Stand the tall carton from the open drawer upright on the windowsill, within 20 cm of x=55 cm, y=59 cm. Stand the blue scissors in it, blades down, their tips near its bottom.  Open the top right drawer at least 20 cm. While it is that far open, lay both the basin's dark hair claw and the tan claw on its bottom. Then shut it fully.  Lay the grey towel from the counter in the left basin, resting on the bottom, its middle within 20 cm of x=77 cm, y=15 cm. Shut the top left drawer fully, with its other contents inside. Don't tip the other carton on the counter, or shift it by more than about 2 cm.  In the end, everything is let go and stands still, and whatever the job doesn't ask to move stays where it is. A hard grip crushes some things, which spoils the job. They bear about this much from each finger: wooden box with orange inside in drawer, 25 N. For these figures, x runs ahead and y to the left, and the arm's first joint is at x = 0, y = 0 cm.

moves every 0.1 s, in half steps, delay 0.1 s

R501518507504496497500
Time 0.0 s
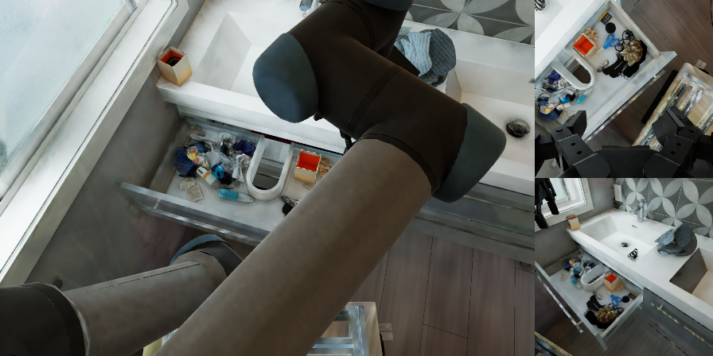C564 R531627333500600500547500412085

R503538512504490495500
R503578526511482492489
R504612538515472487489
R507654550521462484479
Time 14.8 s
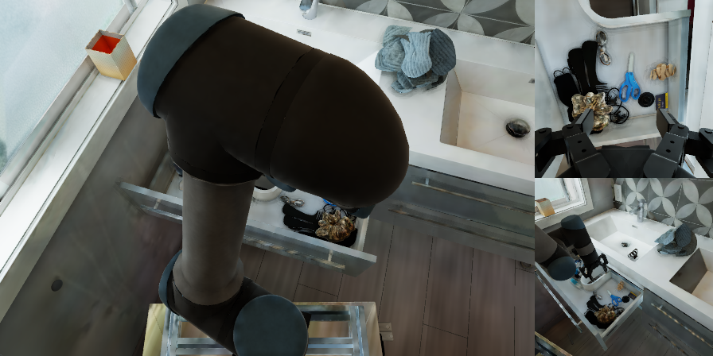C564 R540717359516599504538490592072

R567686522496490498500
R556678527
R543646525
R534618521
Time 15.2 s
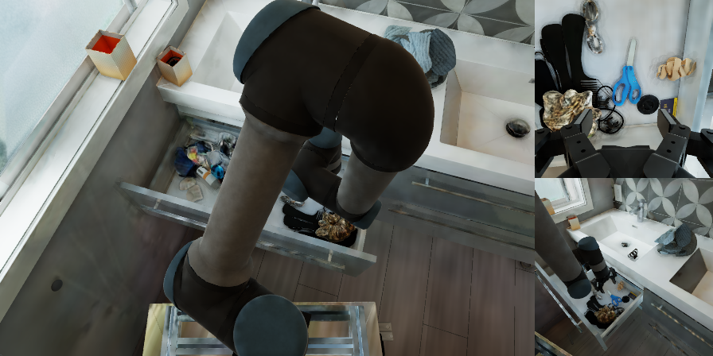C564 R548739362517599503534492594072

R523578516
R515548510
R508526506
R505512504
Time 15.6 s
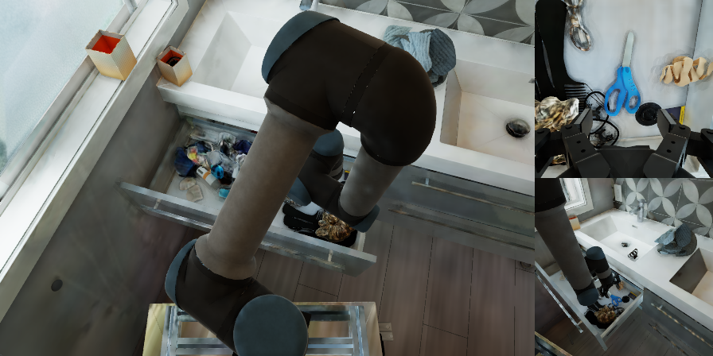C564 R551748363517599502534492594072

R503506504
R503502504
R504500502
hold
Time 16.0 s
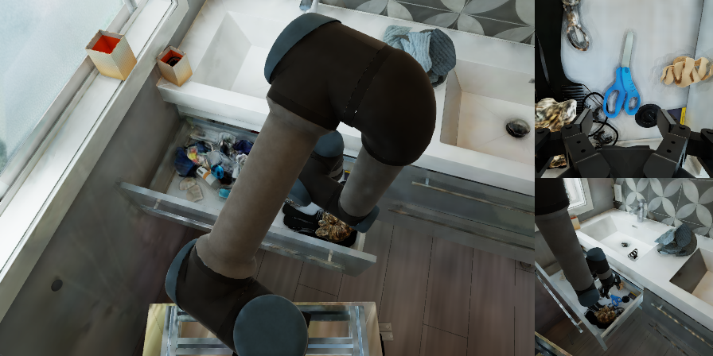C564 R551749363517599503534491594072

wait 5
R492508503500496509491
R486518506500494518491
R474534512500490531476
R465546516500486545476
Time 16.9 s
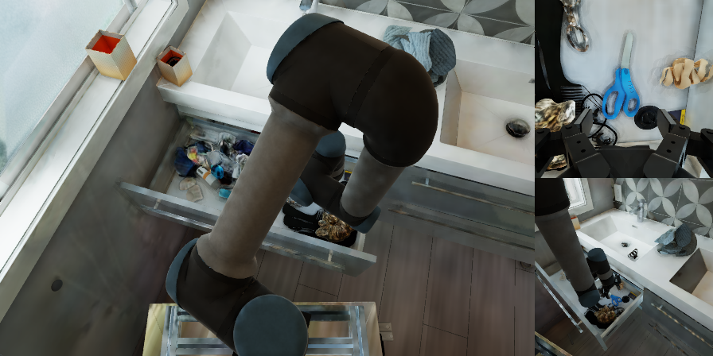C564 R550750364512599503533493594064

R463558517501484549473
R460566518501484549474
R469564514499488538487
R475562510501492525489
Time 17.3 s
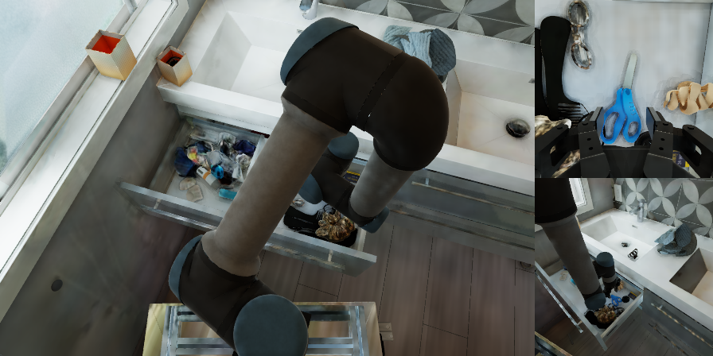C564 R546757366493600504527498596038

R486546506500496513500
R492530503501498507500
R496518500
R498510499
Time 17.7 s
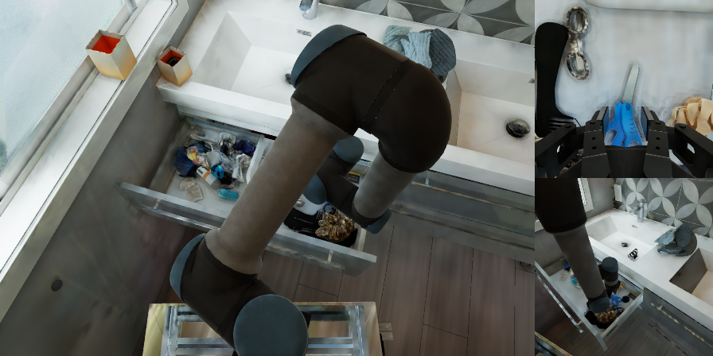C564 R544762367487599504526500597037

R498506499
hold
hold
hold
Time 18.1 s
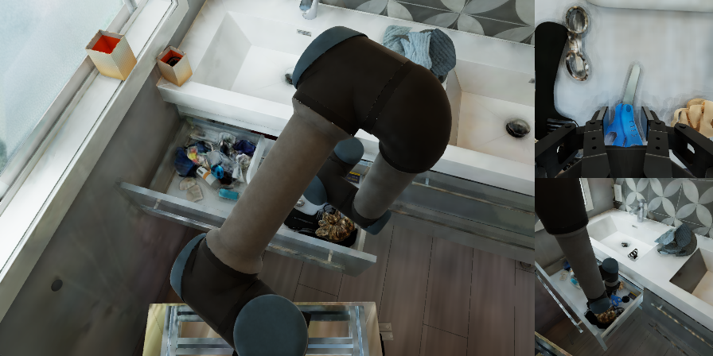C564 R544763367486599504525500597037

hold
R500498500500500500463
R500498500500500500463
R500498500500500500463
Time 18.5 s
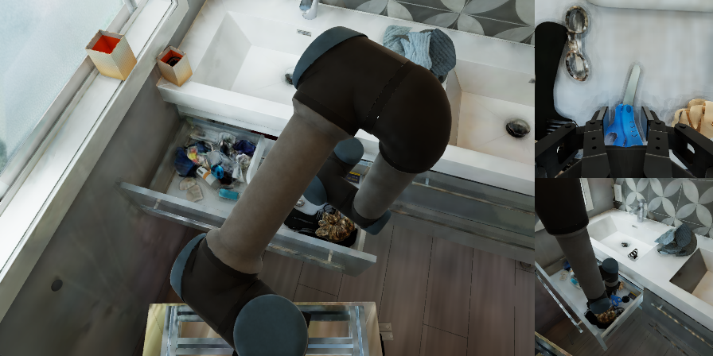C564 R544763367486599504525500597037

hold
R500498500498500499477
R500498500498500499477
R498482499500500500477
R499468497
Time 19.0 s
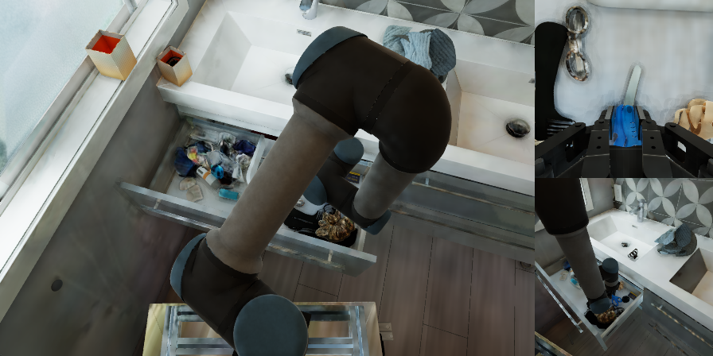C564 R544763367486599504526500597023

R496440494
R493418492
R484392488
R474372485
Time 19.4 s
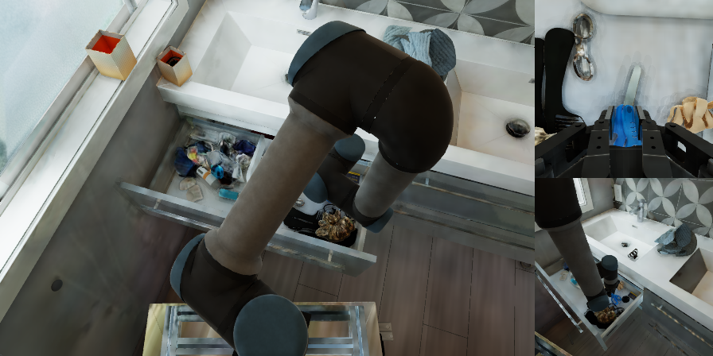C564 R544755366486599504525500597023

R468368484
R465372485
R468394489
R471414490
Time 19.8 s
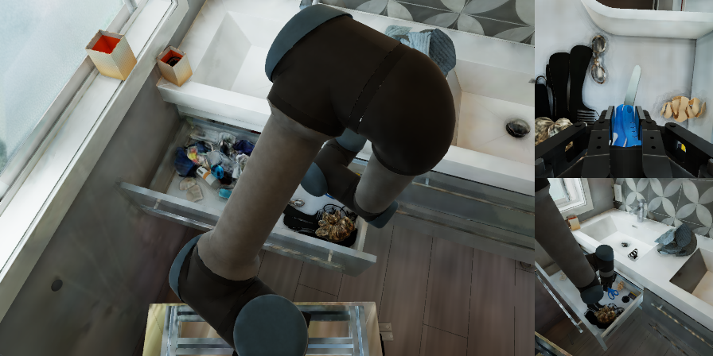C564 R540740364486599504526500597023

R478442494
R485464495
R490480497
R495490497
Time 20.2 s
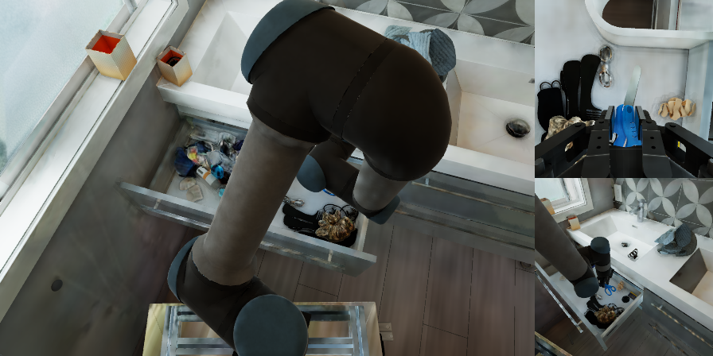C564 R538733364486599504526500597023

R496496498
R496498498
hold
hold
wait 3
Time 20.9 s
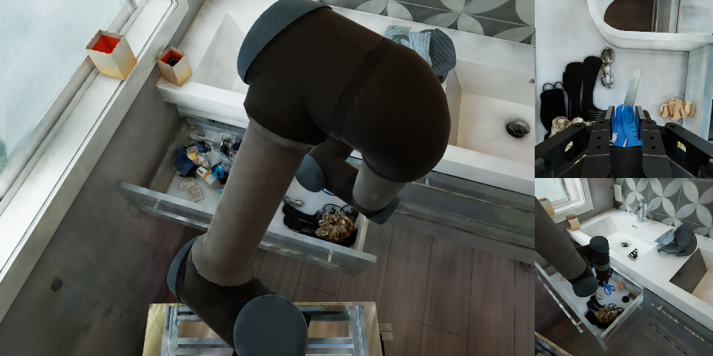C564 R538733363486599504525500597023

hold
R494488504503492495490
R487474505504482491490
R471446508510464480490
R457422510514448471490
R442392514519430460490
R428370516525414452490
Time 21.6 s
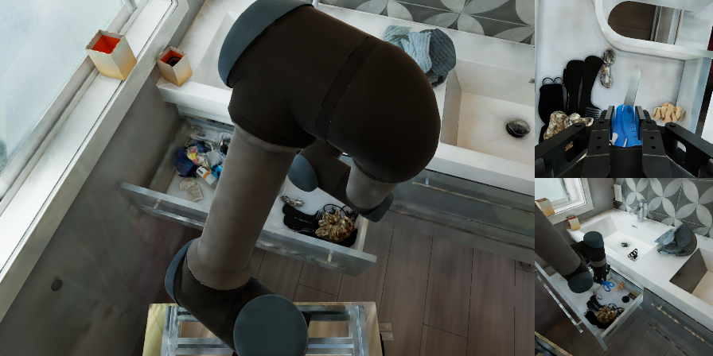C564 R534726365494600507509494599023

R420354519528404447490
R413344520530398443490
R410340521531394442490
R407336522533392441490
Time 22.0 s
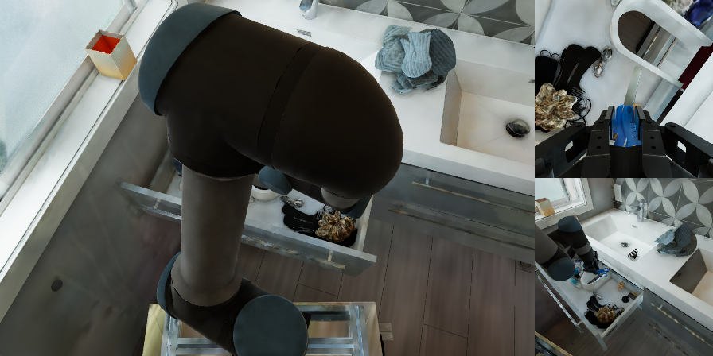C564 R524708367511597520467484593023

R401336525537392442490
R395334529540392446490
R382334536546392451490
R371334542550392457490
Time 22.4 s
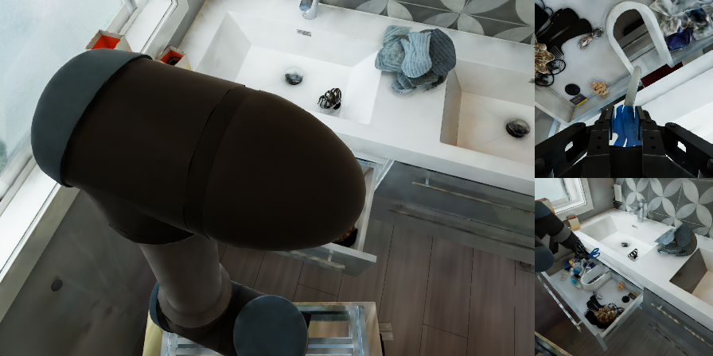C564 R512688371518589542426484565023

R356338550558392468490
R345340558562392477490
R332344567568394489490
R323348572571394497490
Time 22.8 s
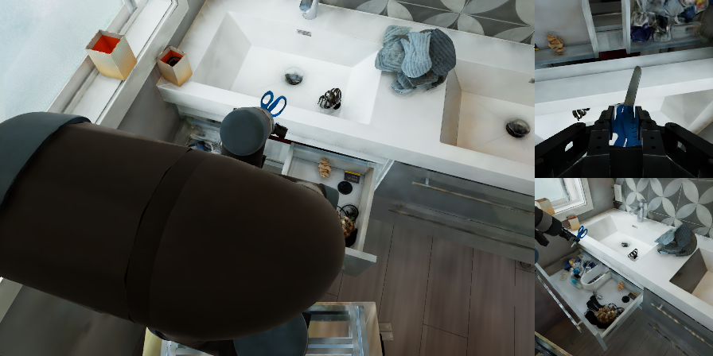C564 R494669378503574567404484522023

R314354576573396509490
R308358580574398518490
R306362583573400524490
R305366585573400529490
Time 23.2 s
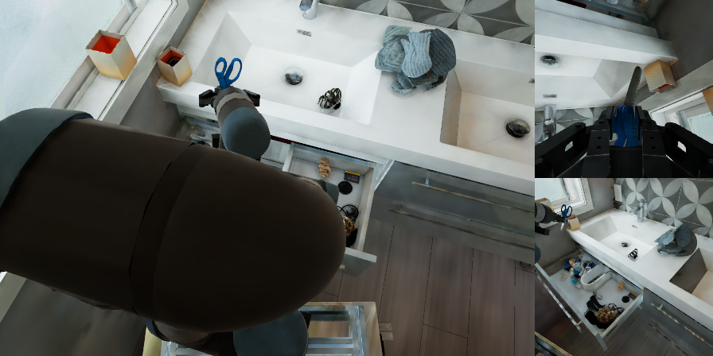C564 R471651388467550580406480474023

R305370585572400531490
R304372583572400531490
R311382577568404529490
R317392573565408527490
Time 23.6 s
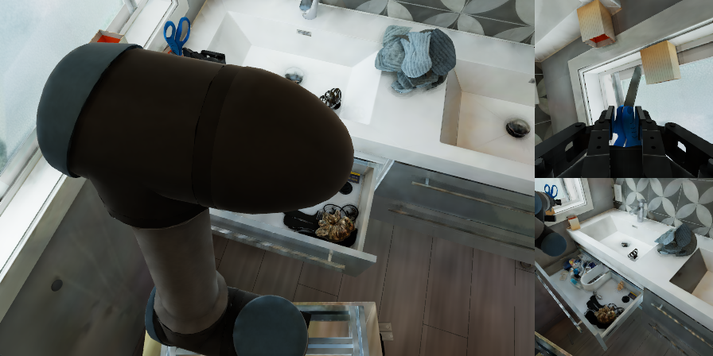C564 R448634399431519569428483433023

R324414570555420524490
R326434569548430521490
R335468564533450514490
R342494563522466509490
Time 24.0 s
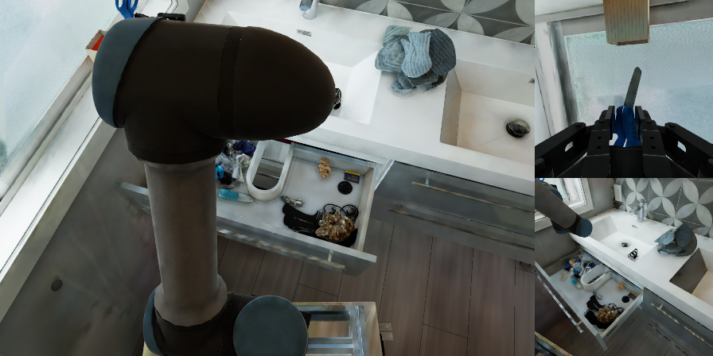C564 R426623407411498545455496411023

R370510552513480506490
R394518544507490504490
R429516532504496502490
R456514521
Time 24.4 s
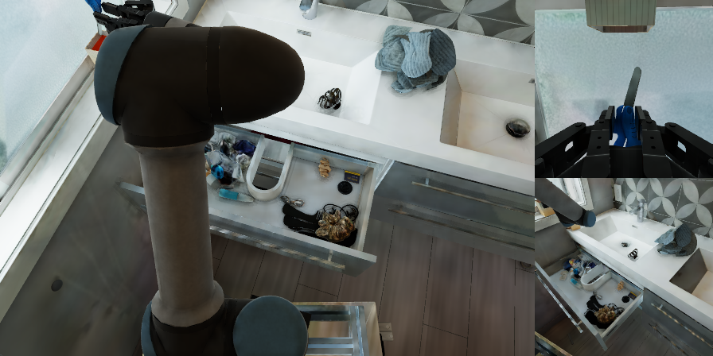C564 R411623413407493537463500407023

R478510514
R490508511
R496506507
R499506506
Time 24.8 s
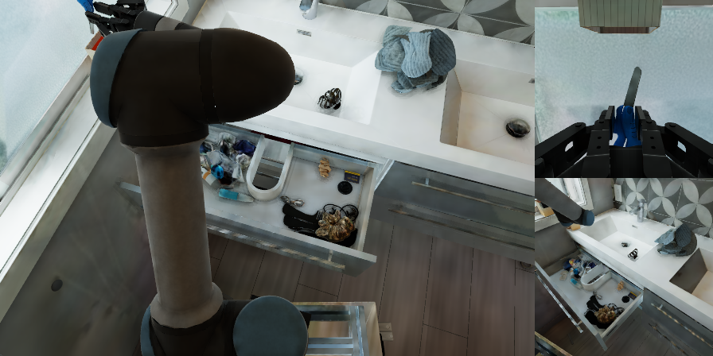C564 R408624414407493537463500407023

R499504506
R500504504
hold
hold
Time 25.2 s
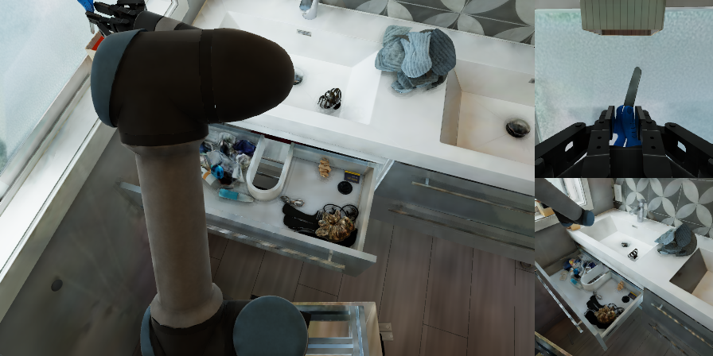C564 R408625415407493537463500407023

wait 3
R501514498
R500530500
R500550500
R500566500
R500578500
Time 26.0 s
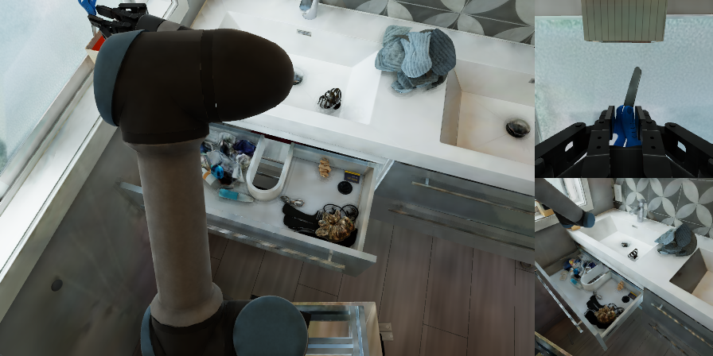C564 R408629415407493537463500407023

R500582500
R500578500
R500570500
R500550500
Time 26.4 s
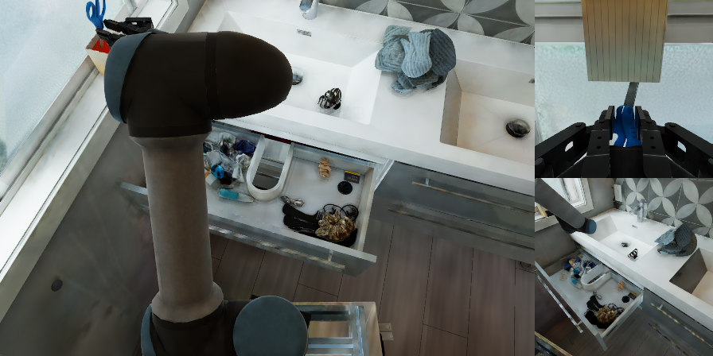C564 R408638415407493537463500407023

R500532500
R500518500
R501508498
hold
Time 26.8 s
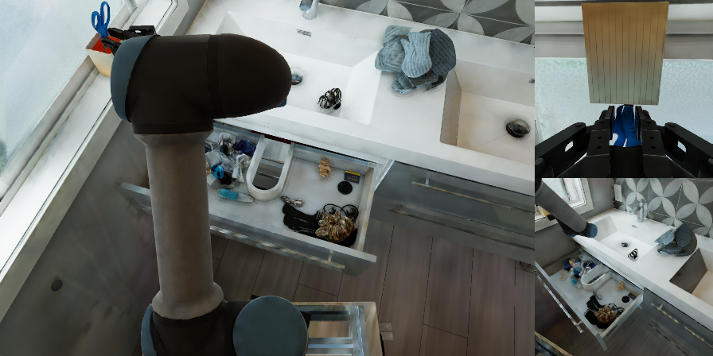C564 R408642415407493537463500407023

hold
hold
hold
R500498500500498500514
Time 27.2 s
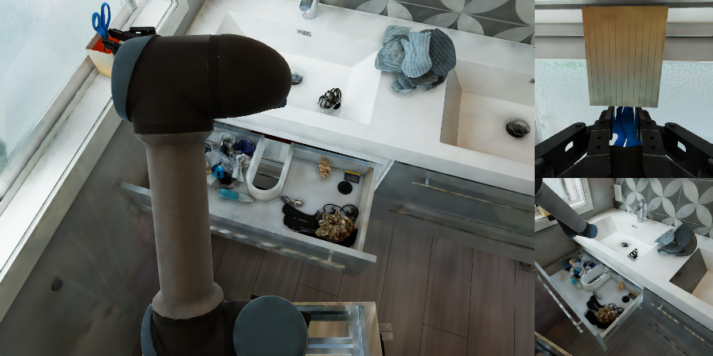C564 R408642415407493537463500407023

R500498500500498500510
R499498502500500500520
R498498504500500500520
R498498504500500500525
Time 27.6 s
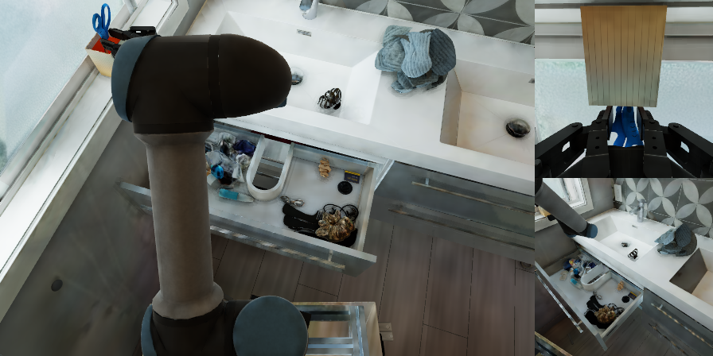C564 R408642415407493537463500407034

R496498503500500500519
R494498504500500500521
R492500503500500500520
R489500504500500500526
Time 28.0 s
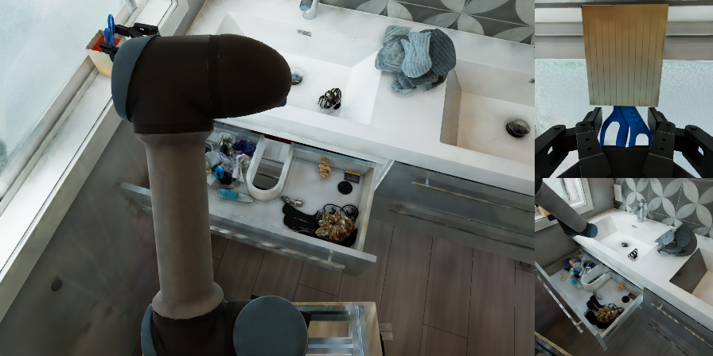C564 R408642415407493537463500407053

R487500505500500500525
R508498497500500500517
R530498488500500500515
R569498472498502499500
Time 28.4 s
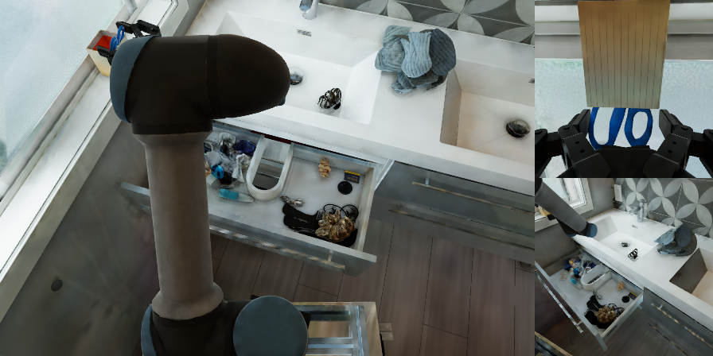C564 R408642415407493536464500407078

R605496458498506499500
R643504440487520494500
R672512426478534489500
R699530410460556481500
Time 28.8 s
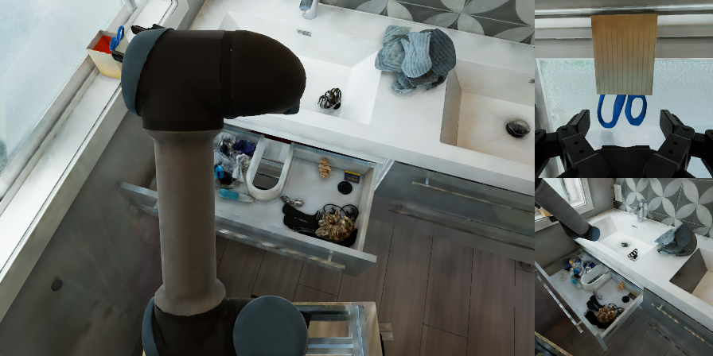C564 R421643410409496541459497409078

R716546398448576475500
R730560389437590469500
R737574379430600466500
R742582373424604463500
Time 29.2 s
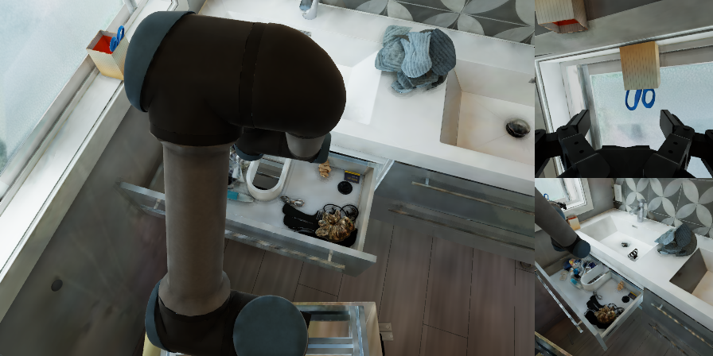C564 R448647400427516567432484429078

R744586370423606462500
R747588367423606467500
R748588365425606470500
R747586367431602477500
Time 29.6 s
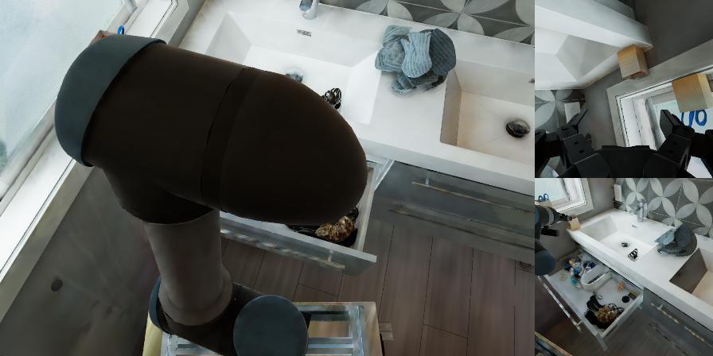C564 R478656386466548581406480472078

R748584370438598485500
R746584373447592499494
R747582378457588510494
R747584382469584523488
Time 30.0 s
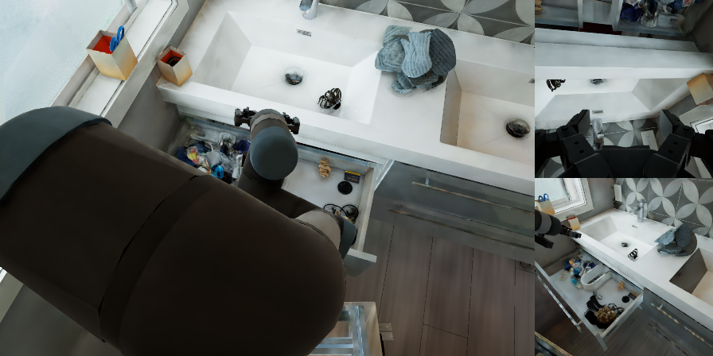C564 R508667371500569573403483516078

R745584386480580532488
R744584392494576544488
R742584396504572551488
R740586399514570558487
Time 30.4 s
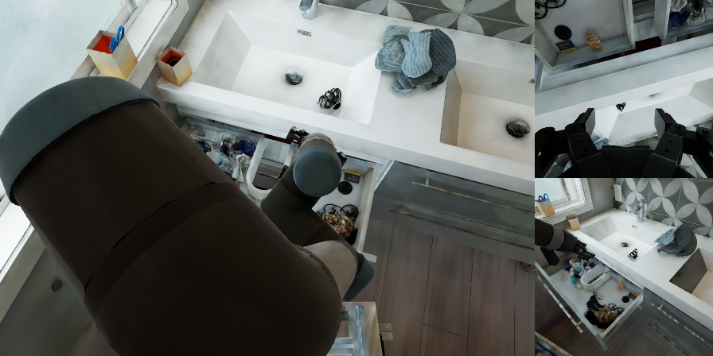C564 R538677358512575565417472548066

R742586400521568561487
R741586402527568564486
R745586404528568565487
R745586404530568566486
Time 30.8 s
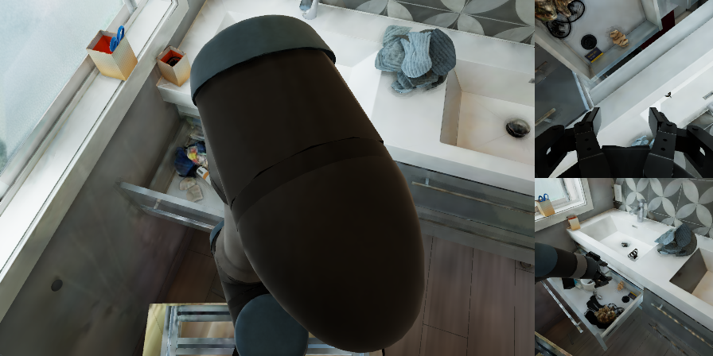C564 R567687347512572568444449565053

R747586404530566566487
R736584408529564563487
R727580413528560561488
R709578424525556554490
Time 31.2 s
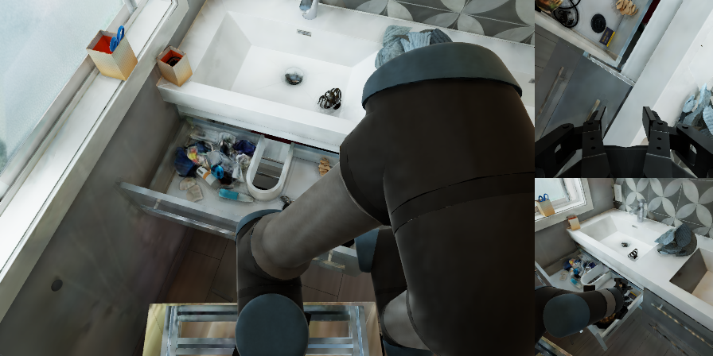C564 R597697336513567573480430568040

R693574434523550549490
R676578459519544543492
R664584482517536537493
R642588518512526526500
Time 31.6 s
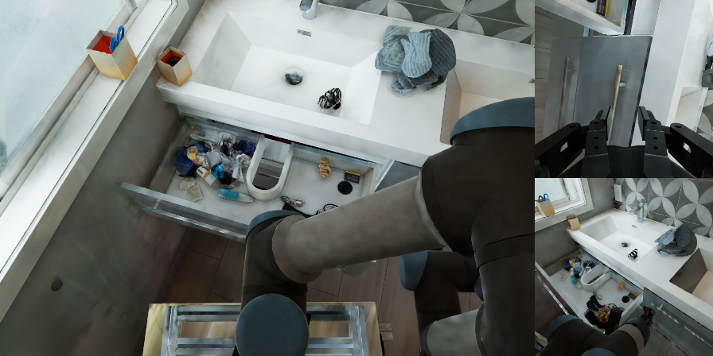C564 R620706329515563576508422562030

R622592546509518518500
R593582556504510511500
R569570558502506505500
R545550544
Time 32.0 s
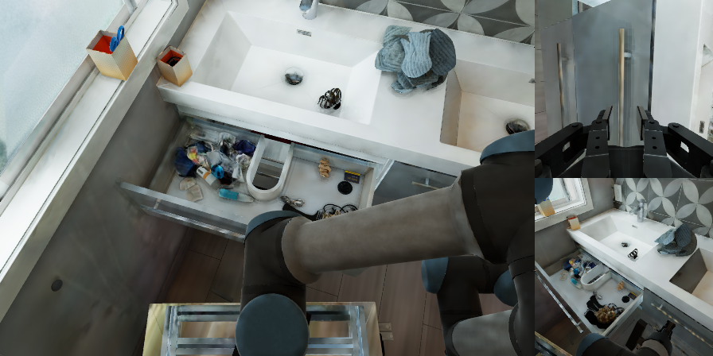C564 R634716334516561577519421559028

R526532528
R514518518
R506510510
R502506505
